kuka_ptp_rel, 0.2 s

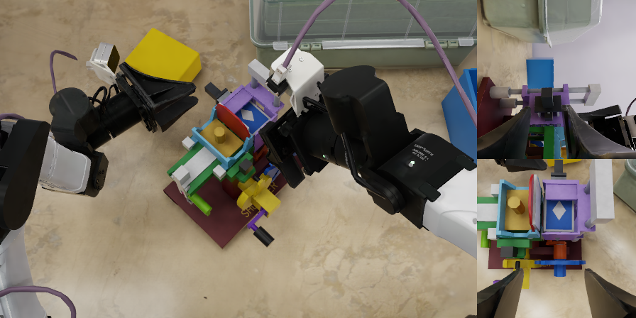R joints 35 78 59 -19 -7 -6, 300 -61 187, 54 57 -62, 71 -70 -1, 69. L joints -9 124 45 79 44 -91, 415 94 117, 60 -80 -2, 3 0 100, 38. Camera 1 1 849, 38 1 -93, 0 -100 -1

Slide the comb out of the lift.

R: PTP_REL {A1 0.00, A2 0.04, A3 -0.01, A4 0.00, A5 -0.21, A6 -0.18}
R: GRIP(70.4)
L: PTP_REL {A1 -0.11, A2 0.08, A3 0.25, A4 -0.16, A5 -0.12, A6 0.01}
L: GRIP(37.8)
